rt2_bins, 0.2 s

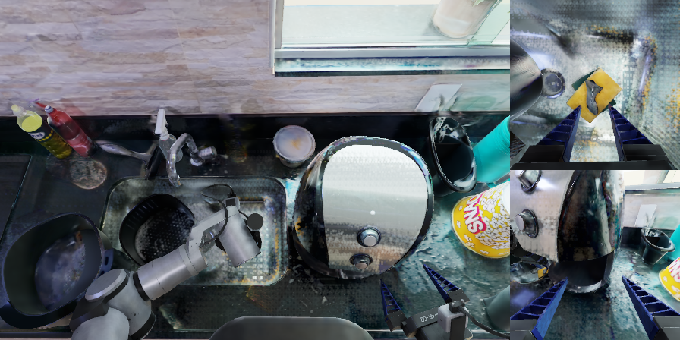R 249 -310 290, 93 29 -25, 30 -96 1, 103. L 387 69 71, 26 3 -96, 15 -99 1, 54. Camera 139 -2 1027, 45 2 -89, 0 -100 -3

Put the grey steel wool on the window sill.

0 128 128 128 128 128 128 0 131 128 119 128 128 128 126
